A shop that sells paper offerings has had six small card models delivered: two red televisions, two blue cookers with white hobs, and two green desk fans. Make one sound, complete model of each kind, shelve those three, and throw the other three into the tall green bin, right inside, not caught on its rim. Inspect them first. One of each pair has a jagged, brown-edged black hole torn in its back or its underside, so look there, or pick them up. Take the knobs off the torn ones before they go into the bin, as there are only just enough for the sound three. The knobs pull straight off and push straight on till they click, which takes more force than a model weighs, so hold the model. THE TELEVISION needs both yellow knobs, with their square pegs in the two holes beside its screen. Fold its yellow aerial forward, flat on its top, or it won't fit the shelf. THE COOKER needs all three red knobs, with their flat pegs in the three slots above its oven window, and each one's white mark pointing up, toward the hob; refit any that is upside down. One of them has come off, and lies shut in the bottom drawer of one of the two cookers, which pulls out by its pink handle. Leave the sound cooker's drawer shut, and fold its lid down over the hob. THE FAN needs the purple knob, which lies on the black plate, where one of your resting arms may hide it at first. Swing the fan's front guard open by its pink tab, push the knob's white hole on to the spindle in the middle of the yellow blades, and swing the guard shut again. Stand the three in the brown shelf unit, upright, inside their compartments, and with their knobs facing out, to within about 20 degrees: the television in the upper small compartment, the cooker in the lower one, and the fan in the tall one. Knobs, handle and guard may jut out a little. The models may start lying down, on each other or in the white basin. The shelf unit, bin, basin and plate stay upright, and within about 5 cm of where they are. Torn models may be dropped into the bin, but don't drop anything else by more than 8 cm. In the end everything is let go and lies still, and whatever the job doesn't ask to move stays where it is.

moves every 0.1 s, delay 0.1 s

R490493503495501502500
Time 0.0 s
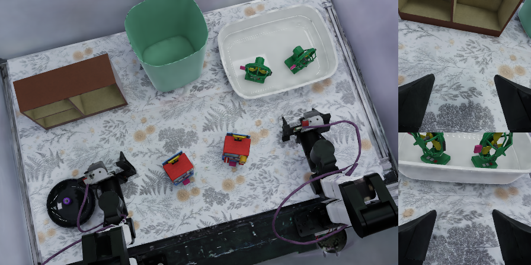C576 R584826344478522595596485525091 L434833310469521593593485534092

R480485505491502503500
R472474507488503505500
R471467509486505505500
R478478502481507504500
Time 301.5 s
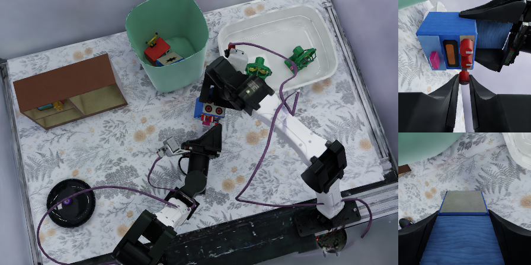C576 R519804351474588539594533489072 L520805328516500599533406494014

L501499506
L500499508
R499501498 L500499510
R498501497 L500498511
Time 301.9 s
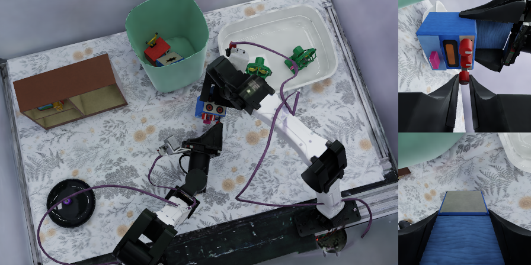C576 R520804352475588541594532488072 L520805329517500599533406494014

R497501495 L499498510
R498502494 L499499510
R497502492 L499499511
R497502492 L499498513
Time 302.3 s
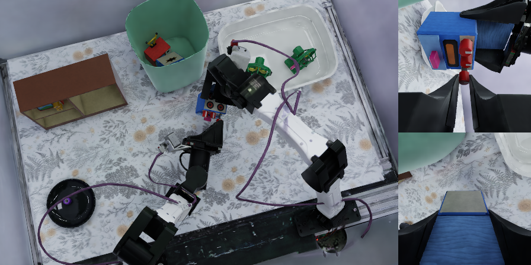C576 R521804354475587543594533488072 L521805331517500598533406494014

R497503490497499500490 L500500500
R497503488496499501490 L500500500
R496504487495498501490
R496504487495498501490
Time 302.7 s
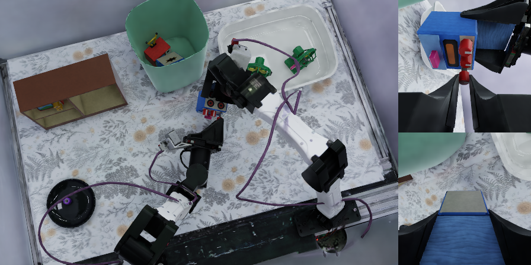C576 R521803355476586544594533488072 L521805332517500598533406494014

R496504487495498501490 L499500492
R496504487495498501490 L498500486
R496504487495498500490 L497500480
R496503488496499500490 L496499476
R498502493 L495494480
L495494483
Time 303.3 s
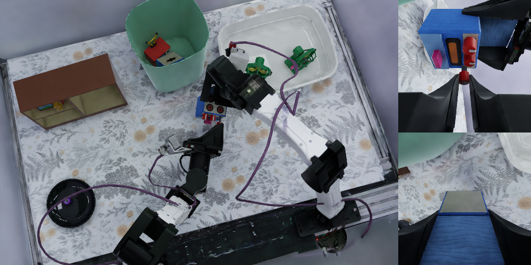C576 R520804351474588539594532490072 L521807328518501598534406495014

R501500504 L496493484
R502499506 L496493484
R504499508503502500490 L496492483503500498490
R505499510504502499490 L496490488503499498490
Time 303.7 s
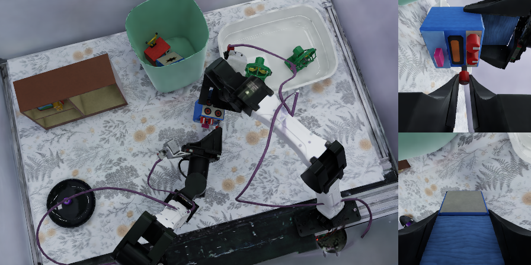C576 R518805348472589536593534489072 L520808325518502598535406496014

R506499511504502498490 L498489493503500498490
R506498511504502499490 L499487496504500497490
R504498511504501499490 L500487498504500497490
R503498509504501499490 L501486497504500497490
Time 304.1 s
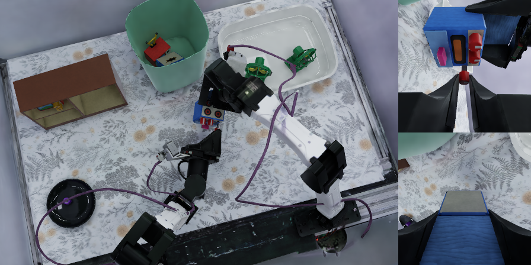C576 R519805348473589536594533489072 L519808324517503598535406496014

R502498508503501500490 L501486497504500497490
R502498507 L501486497504500497490
R501498505 L501486497504500497490
R501499503 L501487497504500497490
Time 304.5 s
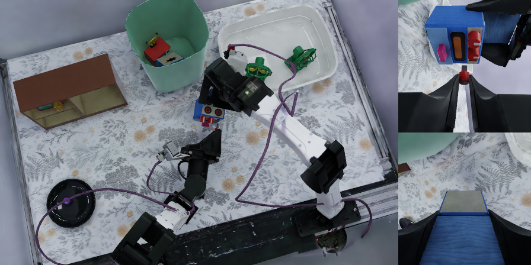C576 R519805350474588539594533488072 L519808324517503598535406496014

R501499501 L501487497504500497490
L500489498503500498490
L500491498
L500494498
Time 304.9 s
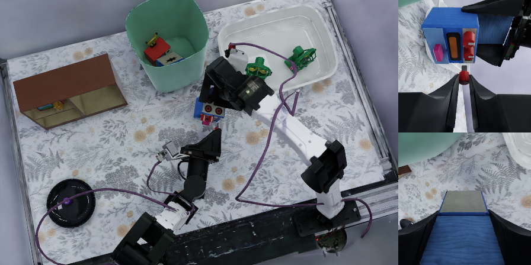C576 R519804351474588539594533488072 L519806324517500599533406494014

L500498498
L500502499
L500505500
L500505500
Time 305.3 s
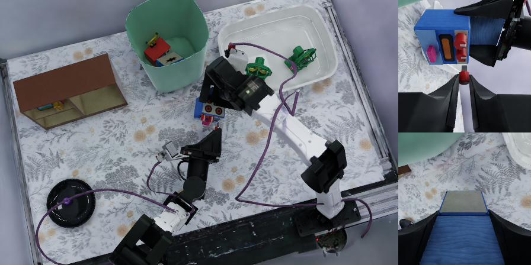C576 R519804351474588539594533489072 L519804324517498599532406492014

L500505500
L500505500
L500505500
L500504500
L500504500
L500504500
L500504500
L500504500
L500504500
L500504499
L500504499
L500504499
L500504500
L500503500
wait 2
L500504497
L501505494499500501490
L501504494
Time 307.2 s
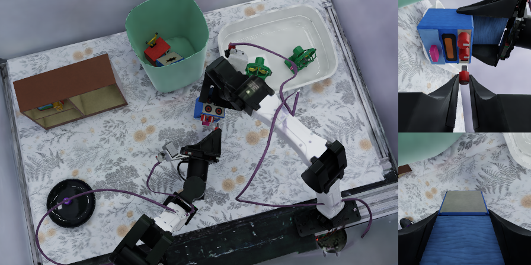C576 R519804350473588539594533489072 L519805324517499599533406493014

L501501497
L499498500
L498497501
L498497500
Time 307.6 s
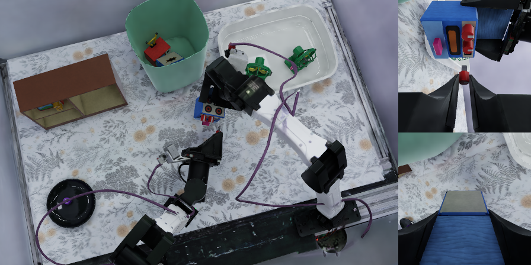C576 R519804350473588539594533489072 L520806322518500598534406494014

L499497503
L499497506
L500497507
L501497510
L501496513
